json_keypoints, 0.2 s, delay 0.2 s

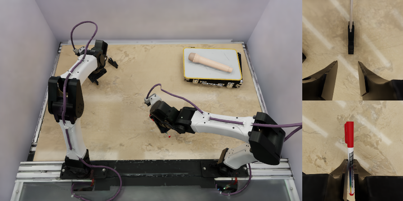R 181 -28 91, 45 35 -82, 62 -79 0, 9. L 448 296 83, 36 45 -82, 74 -67 -5, 38. Camera -172 12 959, 48 0 -88, -1 -100 0
{"right": {"points": [127.0, -70.7, 189.1, 171.8, -17.0, 90.6, 189.6, -39.7, 90.6]}, "left": {"points": [405.0, 242.5, 180.9, 469.2, 276.8, 81.2, 426.6, 315.6, 83.8]}}

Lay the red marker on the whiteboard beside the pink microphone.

{"right": {"points": [177.8, -116.2, 194.1, 220.2, -63.0, 94.7, 234.7, -76.8, 95.5]}, "left": {"points": [404.8, 242.3, 180.8, 469.1, 276.6, 81.1, 426.3, 315.5, 83.8]}}
